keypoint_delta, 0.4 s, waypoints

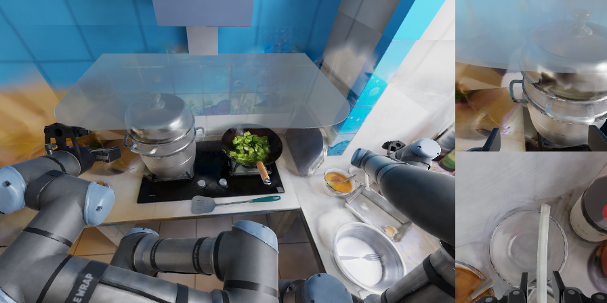R 726 755 576, 12 93 35, 94 0 -34, 28. L -381 468 438, -2 54 84, 100 2 2, 88. Camera 1109, 2 73 68, 100 -3 0

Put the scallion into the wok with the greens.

R515571527504498506510498498
